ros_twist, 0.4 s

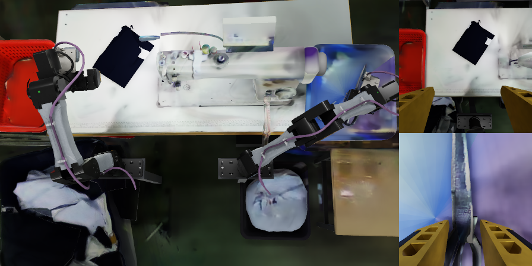R 256 -673 337, 32 -10 -94, -34 -94 -1, 42. L 274 294 625, 48 1 -88, 2 -100 -1, 93. Camera -122 -200 1679, 19 9 -98, 1 -100 -9

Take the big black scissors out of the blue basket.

right_twist: {linear: {x: -0.001, y: -0.001, z: 0.166}, angular: {x: 0.00, y: 0.00, z: 0.00}}
right_gripper: {position: 0.000}
left_twist: {linear: {x: 0.000, y: 0.000, z: 0.000}, angular: {x: 0.00, y: 0.00, z: 0.00}}
left_gripper: {position: 0.093}
